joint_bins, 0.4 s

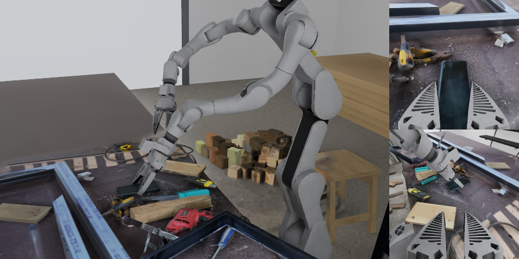R joints -18 -77 -60 -112 49 -23 25, 494 -151 159, 34 59 -73, 87 -49 1, 51. L joints 27 -7 13 -60 -17 46 23, 668 92 17, 59 1 -81, 2 -100 0, 86. Camera 1011 1755 888, -32 -88 -34, -94 34 0

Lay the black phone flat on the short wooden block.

128 128 128 128 128 128 128 111 128 127 126 119 127 138 132 169
